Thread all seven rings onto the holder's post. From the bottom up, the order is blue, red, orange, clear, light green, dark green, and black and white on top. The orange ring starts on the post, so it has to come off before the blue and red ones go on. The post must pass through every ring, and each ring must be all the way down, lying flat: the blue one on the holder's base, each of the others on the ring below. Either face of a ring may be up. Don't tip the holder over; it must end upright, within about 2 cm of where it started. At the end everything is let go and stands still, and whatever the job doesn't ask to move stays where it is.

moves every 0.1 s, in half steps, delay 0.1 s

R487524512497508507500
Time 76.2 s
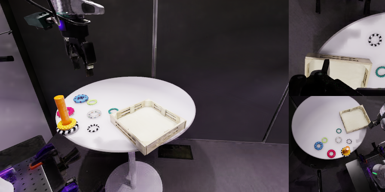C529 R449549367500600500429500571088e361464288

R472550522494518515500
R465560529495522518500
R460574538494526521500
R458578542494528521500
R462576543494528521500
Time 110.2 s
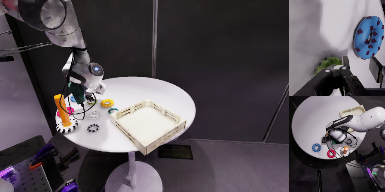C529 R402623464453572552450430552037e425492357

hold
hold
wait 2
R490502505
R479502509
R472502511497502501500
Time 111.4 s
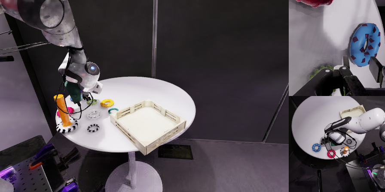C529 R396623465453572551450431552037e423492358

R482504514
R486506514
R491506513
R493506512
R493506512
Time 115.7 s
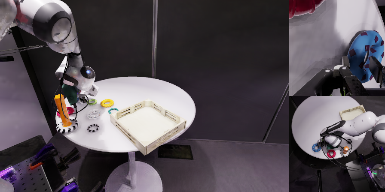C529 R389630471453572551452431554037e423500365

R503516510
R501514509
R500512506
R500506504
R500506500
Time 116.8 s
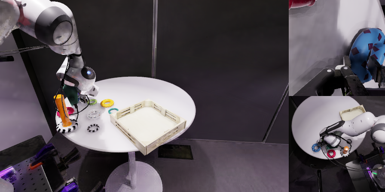C529 R389632473453572551451431553028e423501366

R499500497500500500473
R499500497500500500473
R499500497500500500473
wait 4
R505458487500496500490
R509414478500492500490
R517374457500484500490
R522338438499478502490
R519362439495484502490
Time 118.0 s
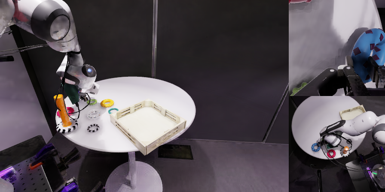C529 R390623472451571550447430547028e421496362

R521362422493482502490
R517364410491480501490
R518356402491476501490
R515386416489484500490
R517382410489482500490
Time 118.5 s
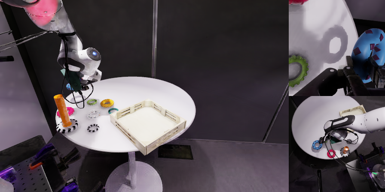C529 R395601464445570545442429540028e414479350

R518386393489478500490
R522382378489474500490
R521408395490482498490
R520426392489476496490
R513440389489468496490
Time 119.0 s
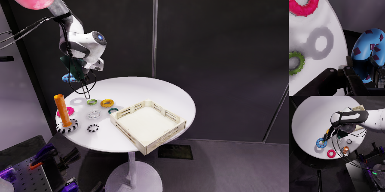C529 R400584452439570537438429532028e407469338

R506458406491470496490
R512464402493464497490
R516468392494458498490
R518472381494452498490
R524474376494450498490
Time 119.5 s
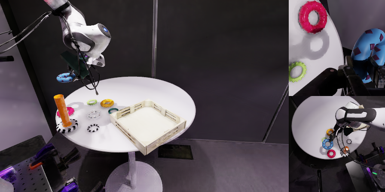C529 R401580437433571521431430518028e403466333

R521474401494462498490
R520476403494462498490
R518478398494458498490
R516480408495464496490
R517480410495466496490
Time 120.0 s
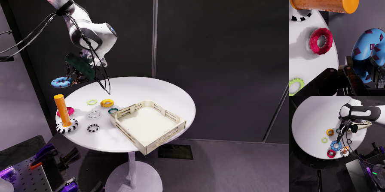C529 R405580421430571504429430499028e404465331

R518480415495468496490
R516478418493470497490
R516478425493474497490
R513478439493480497490
R512482447493484495490
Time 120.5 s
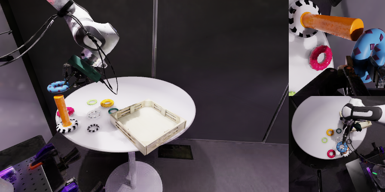C529 R407580412430571493430430488028e404465330

R512486453495486496490
R512488453495488496490
R512490453493488497490
R510494452493490497490
R510496452493490497490
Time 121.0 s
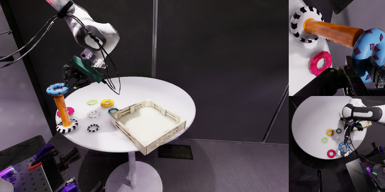C529 R408581409431572490430431484028e404465330

R508494456493492497490
R507492460493494497490
R505490465492496499490
R506488468492496499490
R506488468493496497490
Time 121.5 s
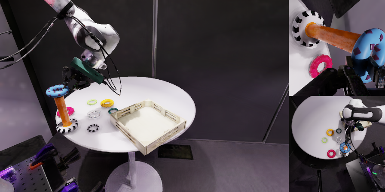C529 R408582408432572488430431483028e404465330

R505488470493496497490
R506486474494498498490
R503488482
R502490490
R498494495
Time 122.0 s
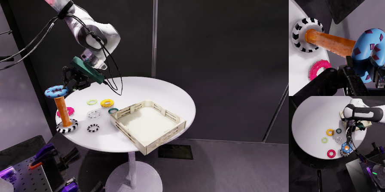C529 R409581404432572485430430483028e404465329

R496498499
R496500500
R495502502
R497502503
R499502504
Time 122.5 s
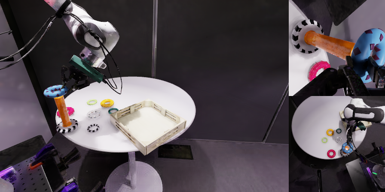C529 R409580403433572485430431483028e402464328

R500502504
R502502505
R502502505
R502502505
R502502505
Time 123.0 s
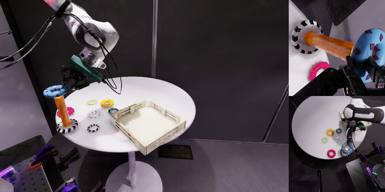C529 R409580403433572485430431484028e403464328

R502502505
R502502505
R502502505
R502502505
R500502504
R500502504
R500502504
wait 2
R499510504
R498520506
R498534506
R499544504
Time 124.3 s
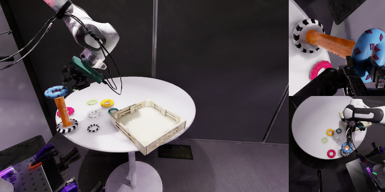C529 R409582404433572486429431484028e404465329

R498554499
R498560495
R497576492
R497590490
R495590490
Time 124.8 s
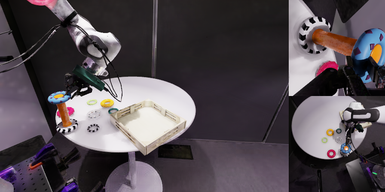C529 R409594406432572487430431485028e411469333

R495596490
R498600489500494500490
R500592489500494500490
R501588487500494500490
R501580487500492500490
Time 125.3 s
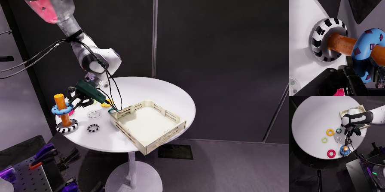C529 R408608406431572487430430486028e419474338

R502570488501492498490
R504560491503492499490
R505548493503492499490
R505536491503492499490
R505532491501492498490
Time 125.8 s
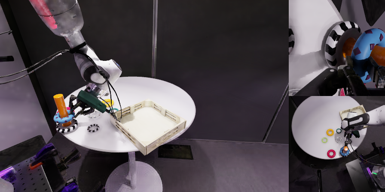C529 R408619405431571487430430486028e425480341

R506528490501492498490
R506528490501492498490
R506530490501492498490
R506530490501492498490
R504528489501492498490
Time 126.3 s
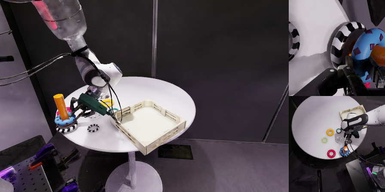C529 R408622406431571487430430487028e426482343

R504522489501492498490
R505516487501492498490
R507512488501492498490
R507510488501492496490
R504508489501492498490
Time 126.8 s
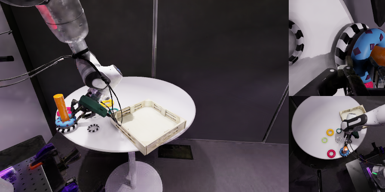C529 R408624405432572486430430486028e427483344

R501504492
R500500496
hold
hold
R501498496
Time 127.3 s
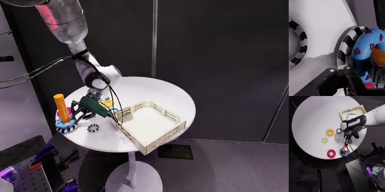C529 R409624404432572484430430484028e426483344

R501498496
R501496498
R499496497
R499496497
R499496497
R499496497
R499496497
R499496497
R499496497
R499496497
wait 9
R501500496
R505500493
R509500488
R512500485
R509502487
R506502490
R503502493
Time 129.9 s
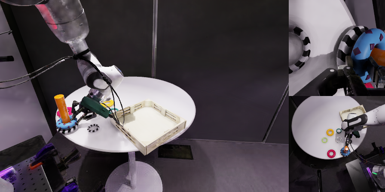C529 R410624403432572485430430484028e427483344

R500502494
R500502496
R500502496
R500502496
hold
hold
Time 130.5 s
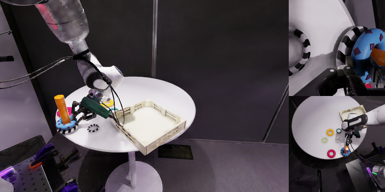C529 R410624402432572484430430484028e427482343

hold
hold
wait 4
R503502503501500498514
R505502504501500498509
R519498507501500498509
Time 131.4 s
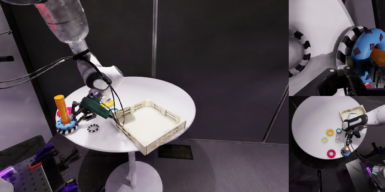C529 R411624402432572484430430484036e427482343

R532492512
R522470543501500496500
R504446572
R482448592501500496500
R463458601
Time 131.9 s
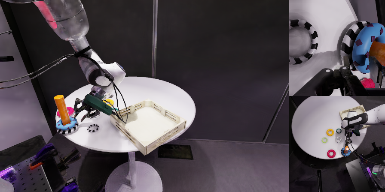C529 R414619410435575485428434480036e425482345

R451472605497504497500
R458484582496506500500
R459496583496508500500
R462506586497508501500
R463512591497510501500
